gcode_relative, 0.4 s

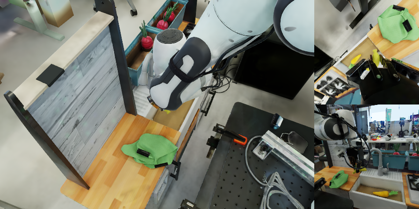R 569 -156 101, 3 -5 -100, 58 81 -2, 27. Camera 338 324 857, 28 -51 -81, -87 -48 0

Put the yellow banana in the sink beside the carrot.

G91 G1 X0.1 Y-14.5 Z-8.5 A1.4 B0.4 C-23.5 S0.3
